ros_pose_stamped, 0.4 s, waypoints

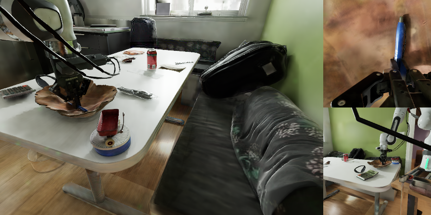R 441 33 26, -1 0 -100, -99 -11 1, 10. Camera 263 -514 307, 66 56 -50, 65 -76 3
pose: {position: {x: 0.4409, y: 0.0334, z: 0.0260}, orientation: {x: 0.744, y: -0.668, z: -0.004, w: 0.002}}
gripper: {position: 0.0104}

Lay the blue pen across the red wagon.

pose: {position: {x: 0.4395, y: 0.0124, z: 0.0811}, orientation: {x: 0.779, y: -0.627, z: -0.004, w: 0.003}}
gripper: {position: 0.0000}
